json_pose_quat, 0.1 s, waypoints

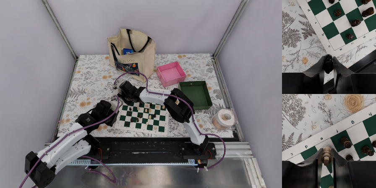R 316 133 36, 37 52 -77, 81 -58 0, 17. L 163 185 95, 50 -37 -78, -60 -80 -1, 15. Camera -175 6 964, 50 2 -86, 0 -100 -2
{"right": {"position": [0.316, 0.133, 0.036], "rotation": [0.157, -0.837, -0.428, -0.303], "gripper": 0.017}, "left": {"position": [0.163, 0.185, 0.095], "rotation": [0.102, 0.895, -0.300, 0.314], "gripper": 0.015}}

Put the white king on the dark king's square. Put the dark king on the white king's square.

{"right": {"position": [0.314, 0.134, 0.030], "rotation": [0.158, -0.836, -0.428, -0.305], "gripper": 0.004}, "left": {"position": [0.164, 0.185, 0.095], "rotation": [0.103, 0.896, -0.295, 0.315], "gripper": 0.009}}
